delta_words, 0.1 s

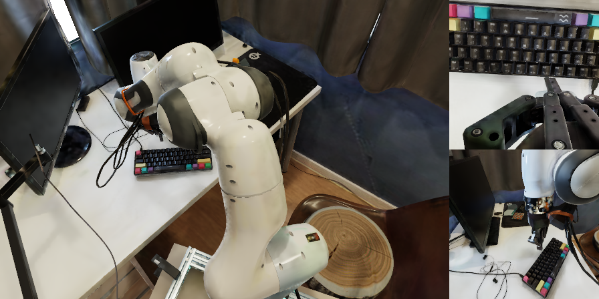R -244 929 734, 0 100 -7, -99 -1 -15, 0. Camera 1044, -1 81 59, 100 1 0

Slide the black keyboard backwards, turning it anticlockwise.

R left 41 down 11 away 27 tipnear 2 tipright 1 close 1
